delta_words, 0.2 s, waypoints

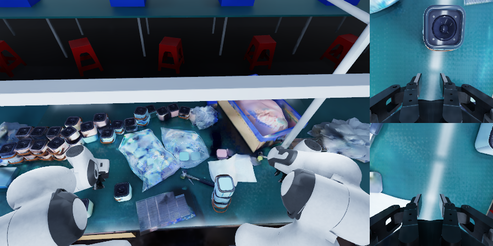R 537 974 447, -3 100 2, 26 2 -97, 30. L -440 979 411, 1 100 1, 19 0 -98, 30. Camera 1114, 1 76 65, 100 -1 0

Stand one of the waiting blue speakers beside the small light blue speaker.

R left 78 up 18 away 38 tipnear 1 ccw 2 tipright 1 open 1 L left 84 up 6 near 46 tipnear 1 cw 1 tipleft 1 open 1
